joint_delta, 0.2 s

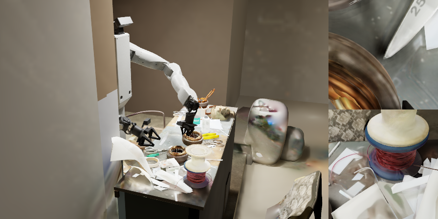R joints 31 -3 -4 125 -5 -25 0, 444 -253 184, 93 -2 -37, -2 -100 -2, 89. L joints 60 37 -89 -86 0 24 67, 531 65 93, -16 -19 -97, -92 38 8, 29. Camera 1002 -1657 928, -32 88 -34, 94 34 0

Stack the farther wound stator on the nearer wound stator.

L517493525475497524507471
